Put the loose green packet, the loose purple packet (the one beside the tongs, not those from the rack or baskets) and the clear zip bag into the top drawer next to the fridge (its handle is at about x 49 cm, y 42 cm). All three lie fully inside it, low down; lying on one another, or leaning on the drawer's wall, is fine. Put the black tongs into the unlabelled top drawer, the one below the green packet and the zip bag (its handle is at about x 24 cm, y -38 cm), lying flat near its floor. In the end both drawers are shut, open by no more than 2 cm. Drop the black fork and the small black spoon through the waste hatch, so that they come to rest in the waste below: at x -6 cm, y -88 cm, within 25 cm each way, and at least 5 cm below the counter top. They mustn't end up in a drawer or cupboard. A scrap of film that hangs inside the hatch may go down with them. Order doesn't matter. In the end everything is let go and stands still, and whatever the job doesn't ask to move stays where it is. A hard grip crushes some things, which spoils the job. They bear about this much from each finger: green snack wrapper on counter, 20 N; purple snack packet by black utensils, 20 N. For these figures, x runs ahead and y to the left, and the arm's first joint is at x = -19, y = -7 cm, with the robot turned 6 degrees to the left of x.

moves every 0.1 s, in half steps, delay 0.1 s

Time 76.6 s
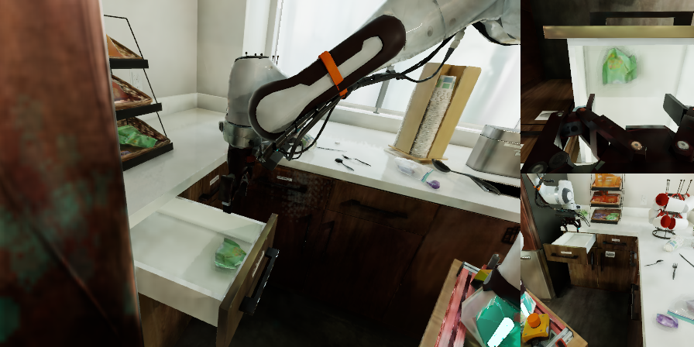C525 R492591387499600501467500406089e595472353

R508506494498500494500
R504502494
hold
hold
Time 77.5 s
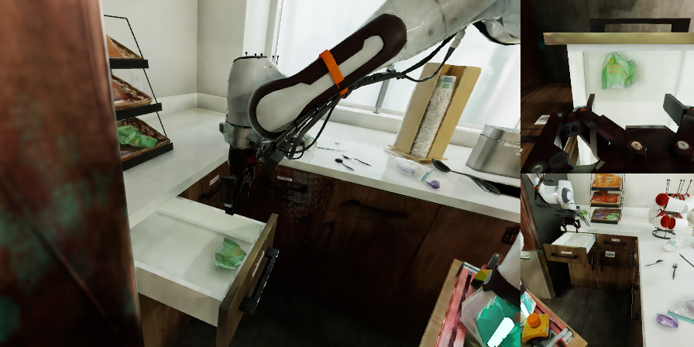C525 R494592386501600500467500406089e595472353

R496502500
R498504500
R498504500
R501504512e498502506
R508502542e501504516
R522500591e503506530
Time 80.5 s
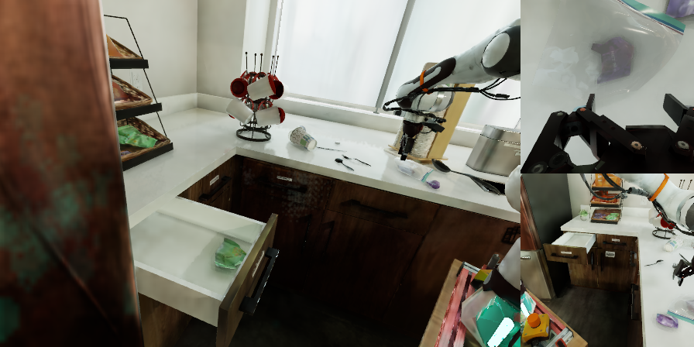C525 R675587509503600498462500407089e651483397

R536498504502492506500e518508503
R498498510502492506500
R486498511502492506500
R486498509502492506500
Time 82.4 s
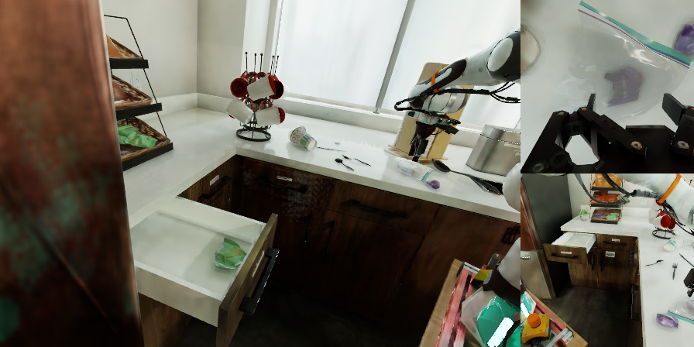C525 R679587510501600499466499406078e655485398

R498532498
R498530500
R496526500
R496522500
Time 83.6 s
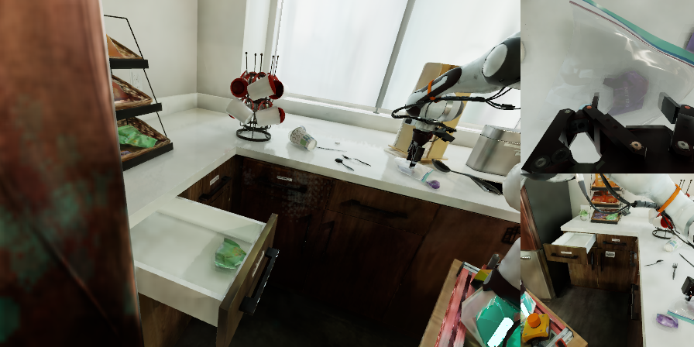C525 R679595510500600499466499406078e655488400

R498498494
R496494494
R496492494
R498492494
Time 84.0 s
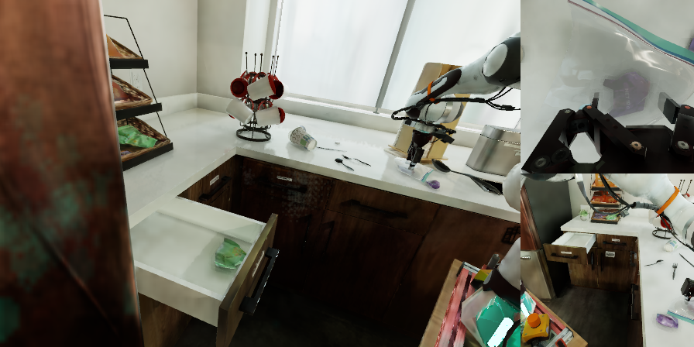C525 R679596510500600499465499406078e655487400

R498494496
hold
hold
hold
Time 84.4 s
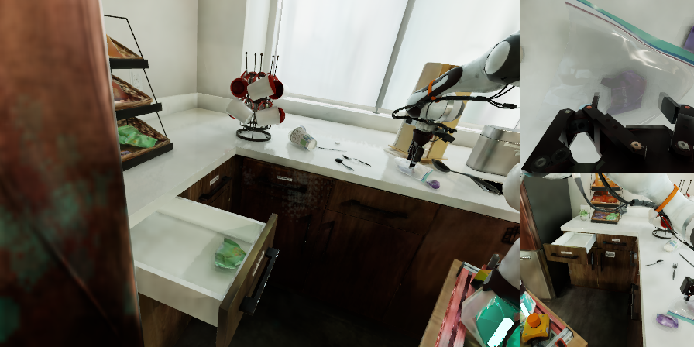C525 R679594509500600499464499407078e655486399

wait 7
R502518502
R502534504
R502540502
R502542504
R502530504
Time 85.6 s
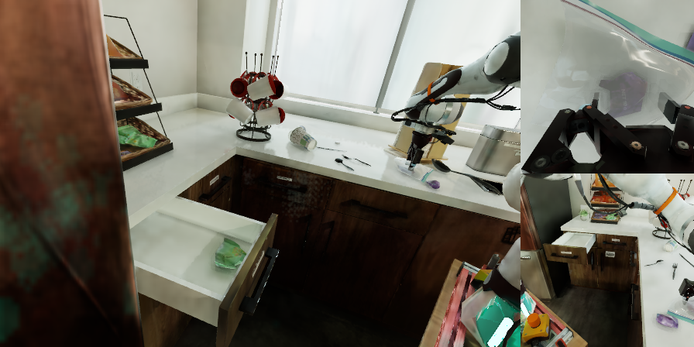C525 R679598509500600499464499407078e655487399

R502518506
R504510506
R504506506
R502506506500502498460
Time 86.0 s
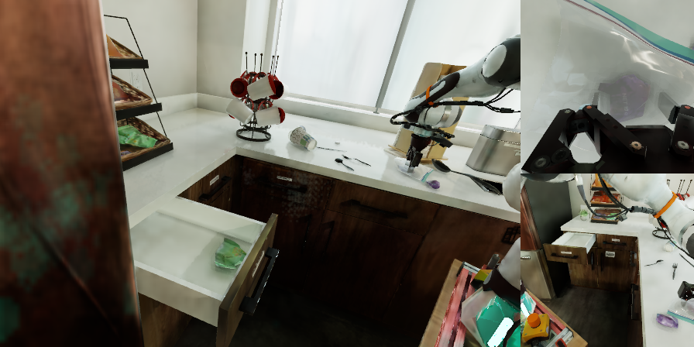C525 R679600509500600499464499407078e655488400

R502506504500502498460
R504508504500502498460
R504506504500500498460
R504482502500500498460
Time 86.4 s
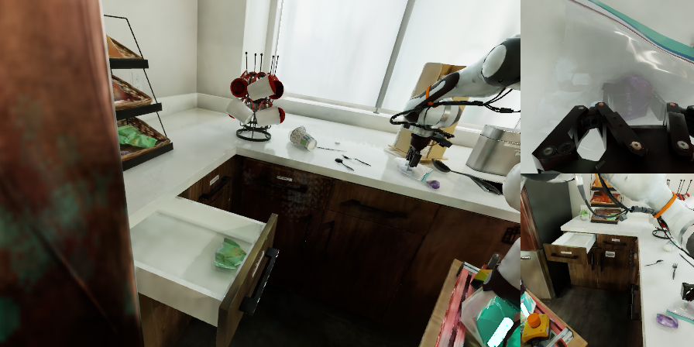C525 R678600509500600500463500407056e655488400

R504458500500500498460
R501432488500500498460
R499412472
R491406442
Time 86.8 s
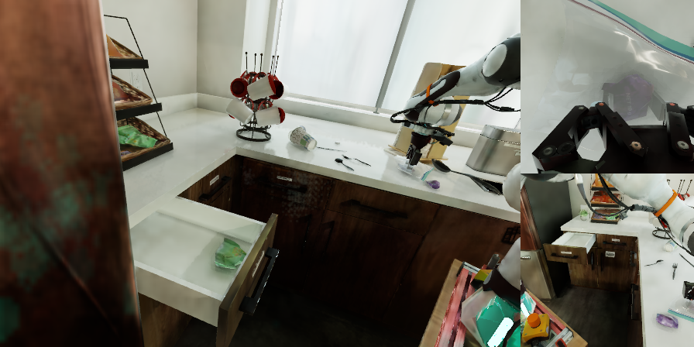C525 R679596510501600501463502407056e655486398

R486410417
R486430411494500500490
R486450415494500500490
R489464428494500500490
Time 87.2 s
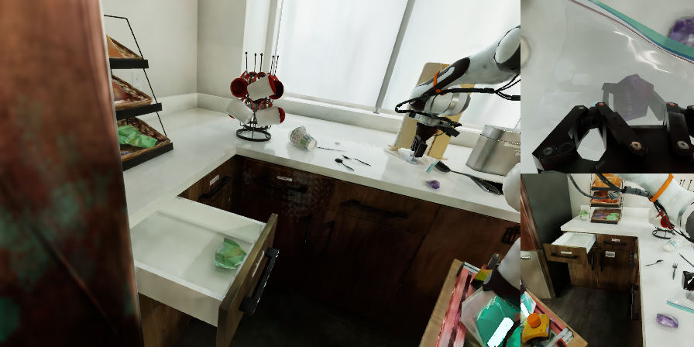C525 R678586505501600502464502407056e653480393

R491474438
R494476448
R494476452
R496476456
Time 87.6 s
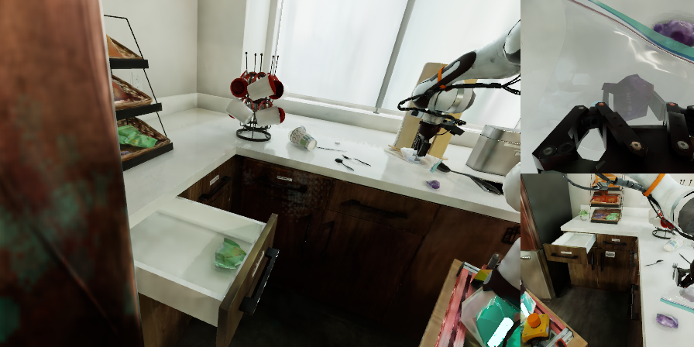C525 R676584499500600500464500407056e652476389

R496476460
R498478466
R499482472
R499484476
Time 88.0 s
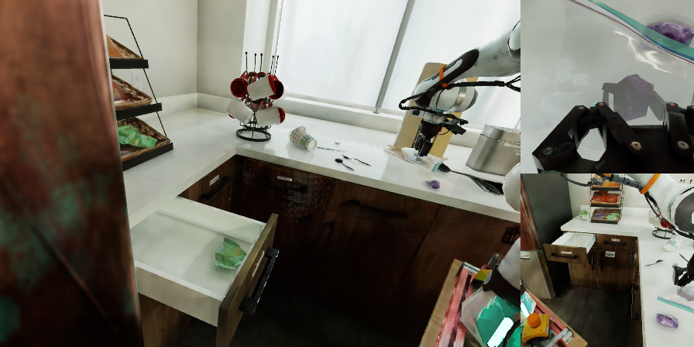C525 R676583497500600500464500407056e652474387

R501484478
R501486480
R501488486
R500492490
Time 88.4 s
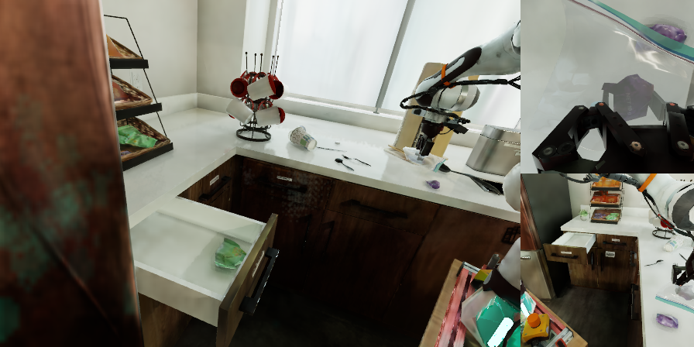C525 R676581495500600500463500407056e652473385

R500498496
hold
hold
hold
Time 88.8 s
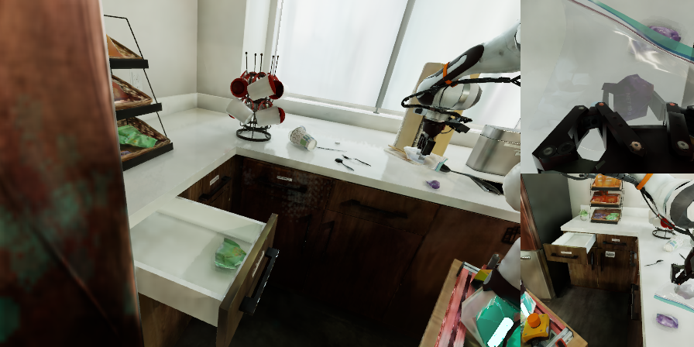C525 R676581494501600499464500407056e651472385

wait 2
R500502504
R500502504
R500502504
R500502504
R490502508e498504506
R465502518500498500490e491508512
R421504532500496500490e477512519
R368504548500494500490e461518528
R312506557500492500490e446524537
R264508559498488500490e428530541
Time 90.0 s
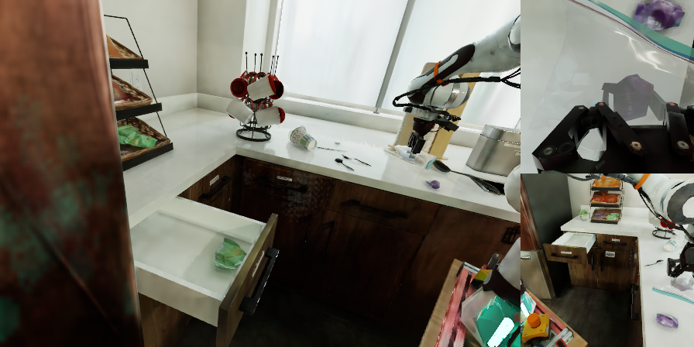C525 R659581498501600500467500406056e646473386

R222510551498488500490e414536542
R300510537500492500490e435530533
R277512524500490498490e425534530
R244512504500490498490e413538526
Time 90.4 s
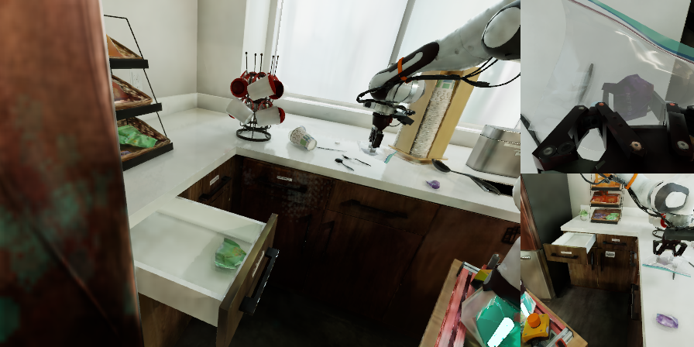C525 R620582503500600499474499403056e633476390

R179512477500486498490e387544519
R249510478500490500490e411538514
R223512449500488500490e398542505
R206514418500488500490e390546495
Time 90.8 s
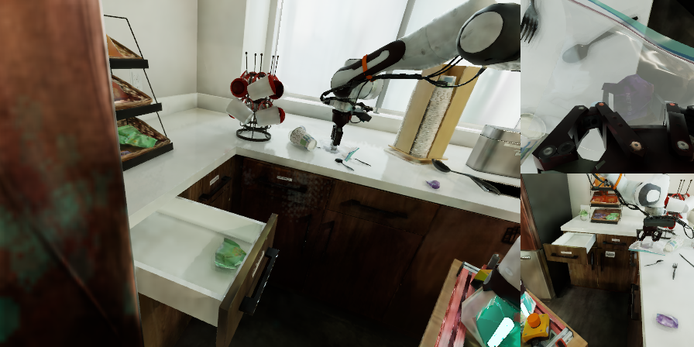C525 R575583496501600499482499402056e619480390

R285510438500492500490e418538498
R245512400500490500490e399544485
R223514359500488500490e388548469
R291510392500492500490e415542476
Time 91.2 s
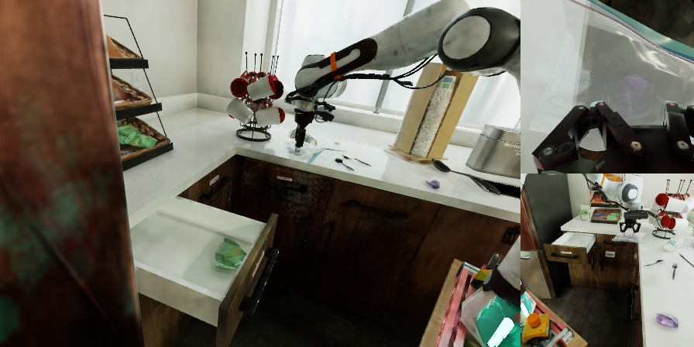C525 R535585479501600499489499401056e604485387

R267512347500490500490e404546460
R261514313500488500490e399550447
R325510360500492500490e424540459
R314512324502490500490e419544446
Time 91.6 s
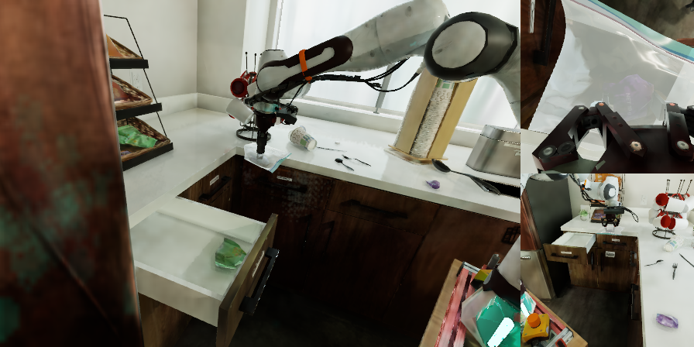C525 R503586455501600499496499400056e592489380

R319512300502490500490e419548436
R317514266502490500490e416550422
R368512328500494500490e439542443
R386512329500494500490e445540440
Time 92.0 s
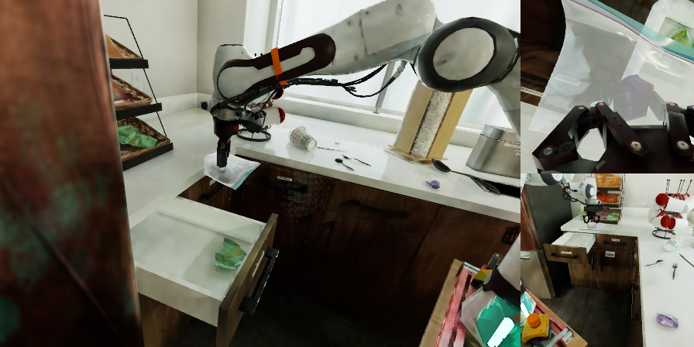C525 R472587416501600499504499400056e580494367

R407510344500494500490e453540446
R415508348500494500490e457538446
R428508363e464534452
R449506404e474528465
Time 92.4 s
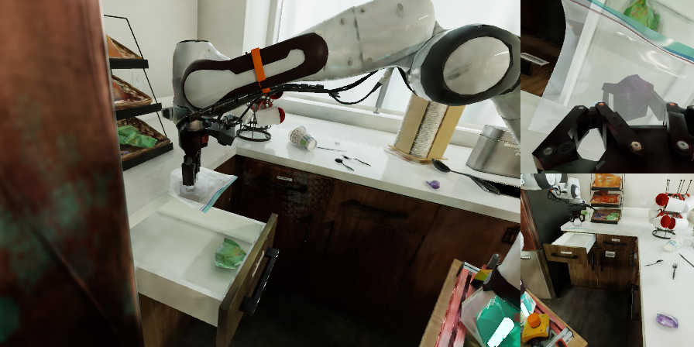C525 R459588390502600499509499400056e573497358

R472506459e485520485
R486504499
R495502518
R495502518
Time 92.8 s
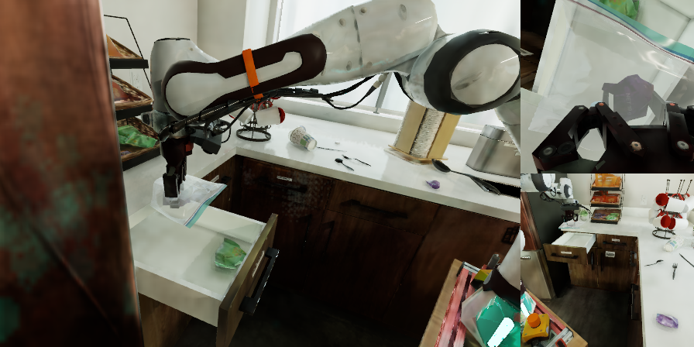C525 R457589383502600500509500400056e571499354

R494502510
R494502506
R494502504
R496502502
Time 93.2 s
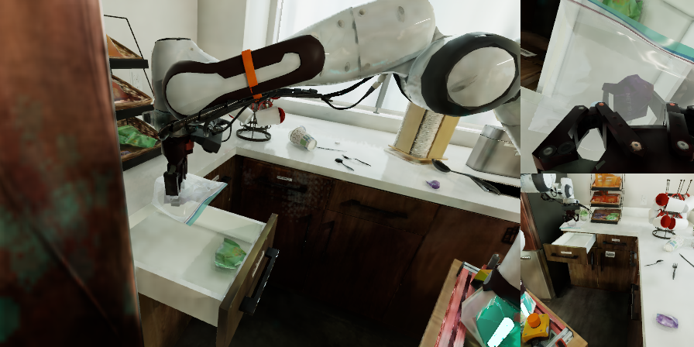C525 R456589385502600500508500400056e571500355

hold
hold
R500500496
R500500494
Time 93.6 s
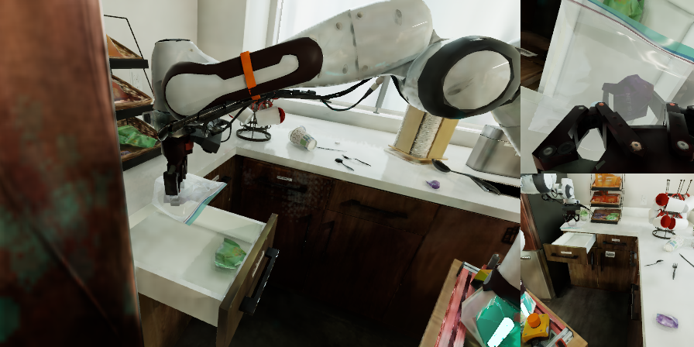C525 R456589385502600500508500400056e571501355

R500500494
R500500494
R500500496
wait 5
R502522498
R502544498
R500568500
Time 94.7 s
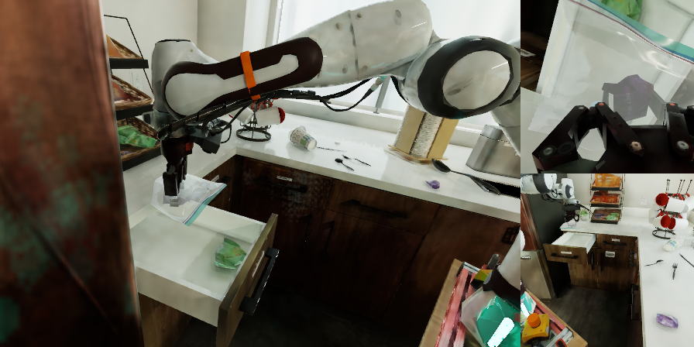C525 R456591385502600499508499400056e570502355

R498586500
R496592502
R496594502
R494590502
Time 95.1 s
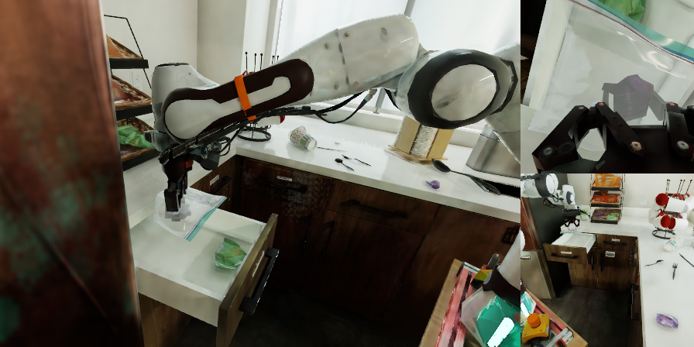C525 R457603384503600499508499400056e568506356

R494588502
R494586502502498506490
R494586502502498506490
R494586502
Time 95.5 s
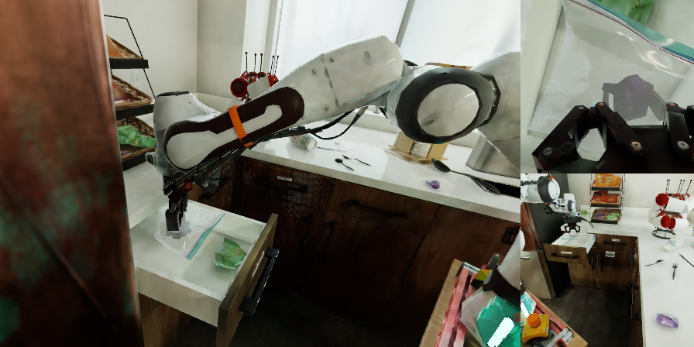C525 R457617384503600499508499400056e566512356

R494586502
R494582504
R490578504
R488564505
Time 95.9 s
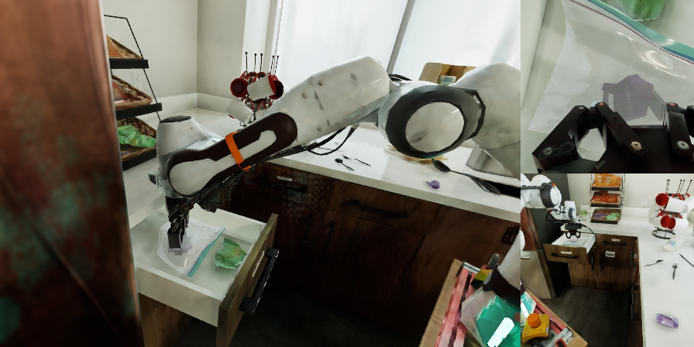C525 R458628384503600499508498400056e565517357

R484552505502498506490
R484532507502498506490
R482516507502498506490
R484504507
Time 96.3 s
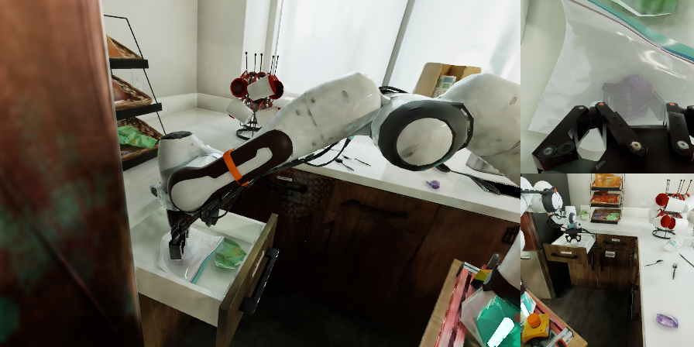C525 R458635384503600499507499400056e564522357

R488500505
R490500502502498504520
R490500502502498504520
R490478502502498504520
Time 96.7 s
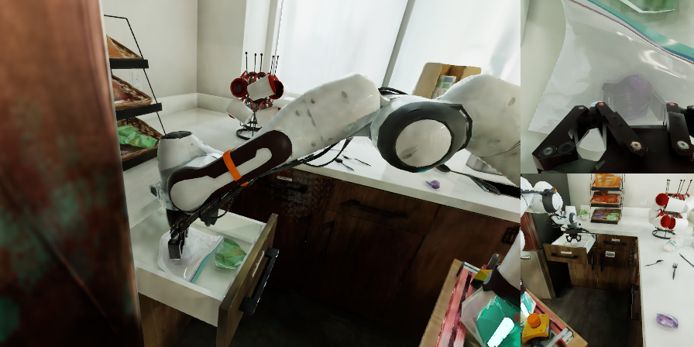C525 R457635384503600499507499400063e564523357

R490456502502498504513
R492432502
R498414502
R506404500
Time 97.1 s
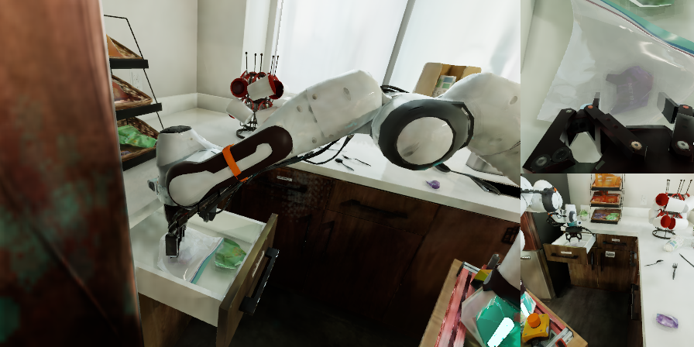C525 R455629385500600499507499400076e564520357

R512402497
R518404495
R522406495
R524408495500498496507
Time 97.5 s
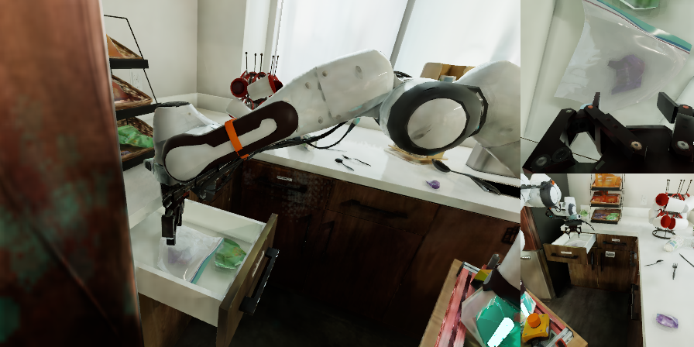C525 R453615385500600500507500400076e566514357

R524410495500498496507
R522410495500498496508
R522410495
R520414495500498498505
